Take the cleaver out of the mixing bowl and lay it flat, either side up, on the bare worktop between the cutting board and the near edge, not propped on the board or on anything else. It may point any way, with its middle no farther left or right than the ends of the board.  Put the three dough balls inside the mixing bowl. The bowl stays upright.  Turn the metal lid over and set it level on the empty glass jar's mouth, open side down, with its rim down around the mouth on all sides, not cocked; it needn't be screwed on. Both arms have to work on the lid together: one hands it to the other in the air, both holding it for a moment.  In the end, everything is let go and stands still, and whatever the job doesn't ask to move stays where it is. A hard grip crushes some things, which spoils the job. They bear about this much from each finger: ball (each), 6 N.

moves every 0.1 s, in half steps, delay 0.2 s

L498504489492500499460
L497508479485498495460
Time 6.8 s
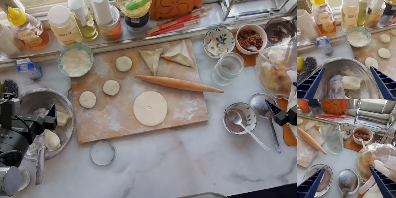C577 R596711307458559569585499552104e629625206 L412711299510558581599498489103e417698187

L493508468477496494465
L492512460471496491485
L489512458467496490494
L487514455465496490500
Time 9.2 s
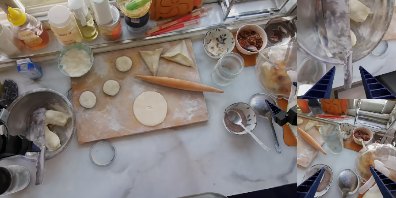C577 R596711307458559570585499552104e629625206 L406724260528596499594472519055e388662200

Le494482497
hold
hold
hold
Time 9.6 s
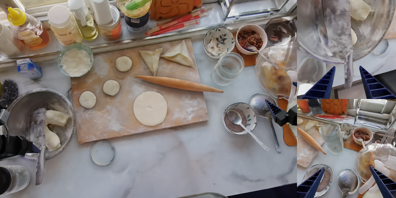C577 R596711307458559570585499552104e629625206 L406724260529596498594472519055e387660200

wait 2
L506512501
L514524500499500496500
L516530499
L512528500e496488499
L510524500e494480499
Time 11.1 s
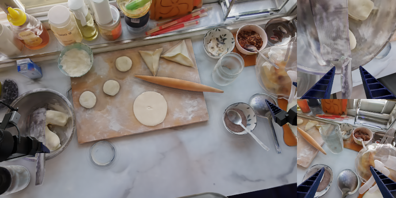C577 R596711307458559570585499552104e629625206 L410733260531595498593470519055e387660201

hold
hold
hold
L500502498500502500460
L500502498500502500460
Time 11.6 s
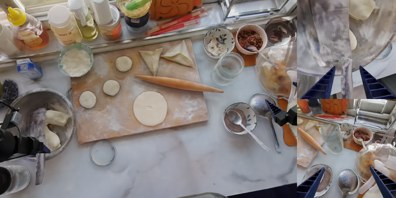C577 R596711307458559570585499552104e629625206 L410734260531595498593470519055e387659201

L500502500500500500460
L500500500500500500476
L500500500500500500476
L500500500500500500476
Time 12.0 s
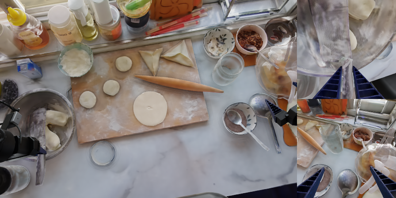C577 R596711307458559570585499552104e629625206 L410734260531595497593470519025e387659201

L508484499503500507490
L517468497506500515490
L531464497512504524490
L543470499515506531490
L552478494513514531490
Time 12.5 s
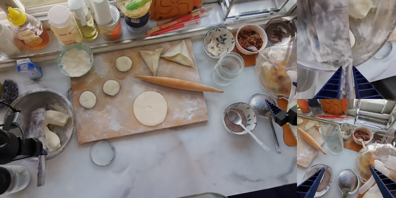C577 R596711307458559570585499552104e629625206 L412731259523597500595477519025e386657199

L550484494513522529490
L547490496514526527490
L549494496514528525490
L553496497515530521490
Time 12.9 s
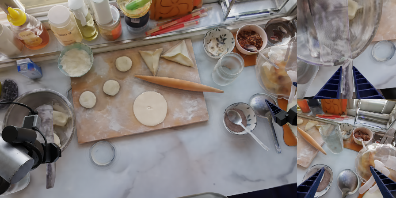C577 R596711307458559570585499552104e629625206 L421727258502600509600497509025e386655201

L556498495513532518490
L562500494506534511490e513506545
L568502493502538502490e510498546
L564504494502540500490
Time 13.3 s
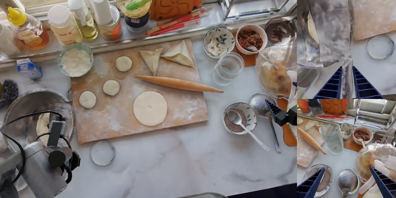C577 R596711307458559570585499552104e629625206 L432727257490598518599512488025e389660208

L566506495502540500490
L566508493500538500490
L566508495500538500490e522506548
L564510494502538500490e524498551
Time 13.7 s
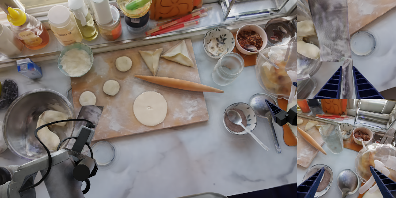C577 R596711307458559570585499552104e629625206 L446729256496598521591512461025e392663216

L563512496502540500490
L566514493500540500490
L564516494502538500490
L562516494502536500490e536502549
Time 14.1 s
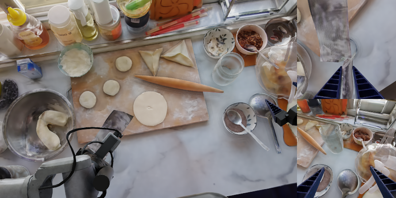C577 R596711307458559570585499552104e629625206 L459732254502598521577512437025e398665225

L562518494500536502490e538496553
L561518498502538502490
L561520496502538500490
L560524494500538500490
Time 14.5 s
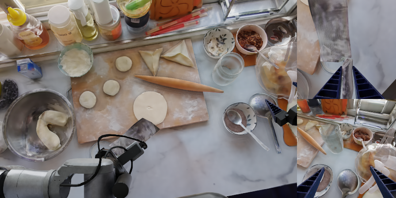C577 R596711307458559570585499552104e629625206 L472736252507598520557513419025e406668234

L560524496500538500490e543502536
L557526497500530500490e545504534
L553526499502522500490
L533516499502512500490
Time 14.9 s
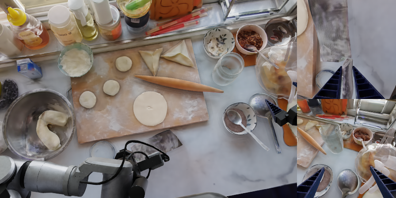C577 R596711307458559570585499552104e629625206 L485741251513598517533512407025e414671240

L527516498
L526520500
L527522496
L520518499e524502512
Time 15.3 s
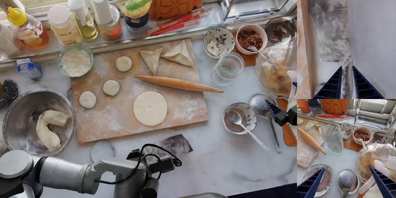C577 R596711307458559570585499552104e629625206 L493745250514597517526513404025e421674243

L516516501e518496511
L510514504
L506512503
L508510501
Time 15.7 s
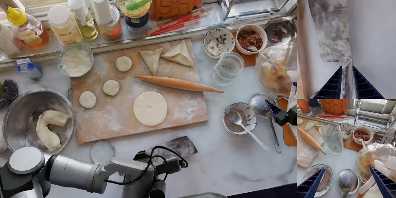C577 R596711307458559570585499552104e629625206 L497749249514598517526513404025e426675245

L508508501
L508508501
L506510501
L504506501
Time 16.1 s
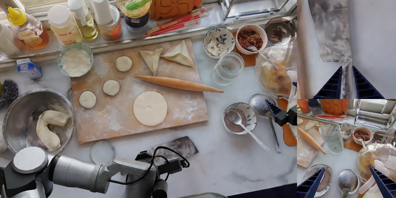C577 R596711307458559569585499552104e629625206 L498751249514598517526513404025e427676245

hold
hold
hold
hold
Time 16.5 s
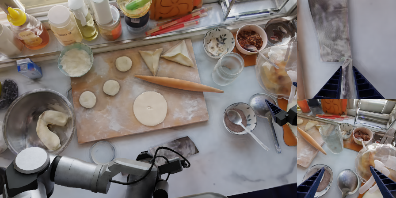C577 R596711307458559569585499552104e629625206 L498752249514598517526513404025e428677245

L502500502500500500540
L502500502500500500540
L500498500500500500538
L500500498500500500519
L489482506498500500506
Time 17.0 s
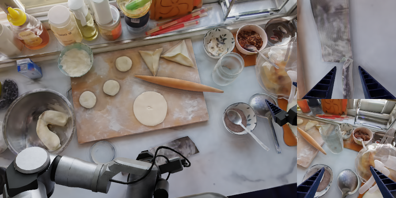C577 R596711307458559569585499552104e629625206 L499752250514597518526514404057e427677245

L477464518
L465458541502498500500
L460466546500496498500
L455474551498492498500
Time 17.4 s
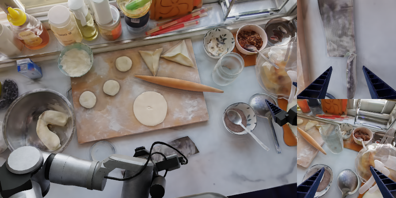C577 R596711307458559569585499552104e629625206 L495748252514598516526512404069e424673245

L453478553499490496500
L450482555501490496500
L448486554500490498500
L451488553498490498500
